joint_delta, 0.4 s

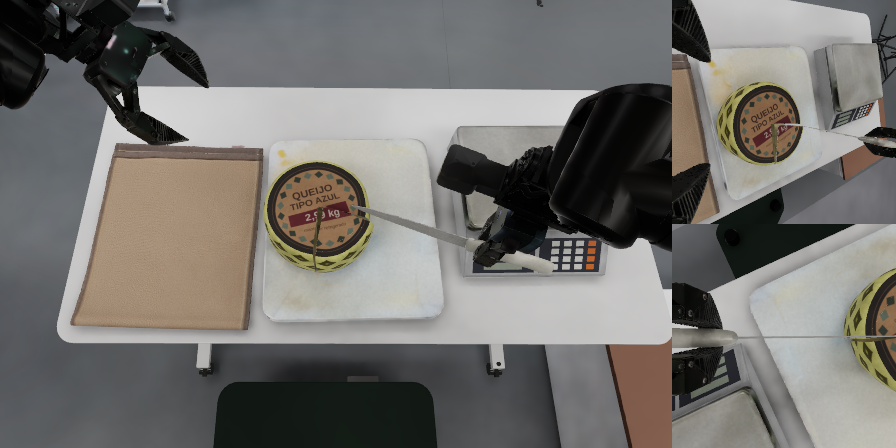R joints -105 -57 103 -119 -64 78 28, 400 -247 194, 2 6 -100, 92 -39 0, 16. L joints -90 42 -83 -57 34 4 -87, 562 189 300, -12 -63 -76, -98 18 0, 94. Camera 170 -9 866, 37 0 -93, 2 -100 1

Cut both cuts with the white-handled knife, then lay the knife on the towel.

R438495614528682369676484 L500500500500500500500501
